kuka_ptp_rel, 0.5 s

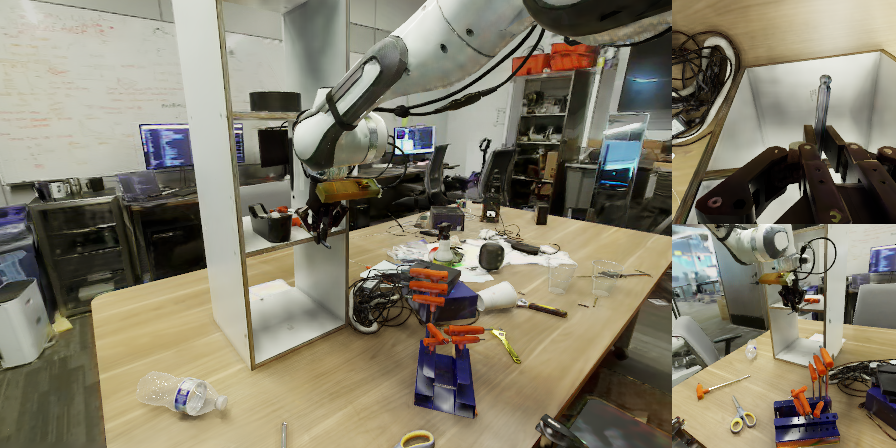R joints 9 26 -7 -98 1 138 7, 723 25 323, 23 -2 -97, 10 99 0, 9. Camera 80 429 587, 78 -55 -29, -58 -82 -1

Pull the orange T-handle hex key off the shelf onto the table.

PTP_REL {A1 -0.61, A2 -1.19, A3 -0.56, A4 -0.33, A5 0.55, A6 -0.85, A7 -1.52}
GRIP(0.2)
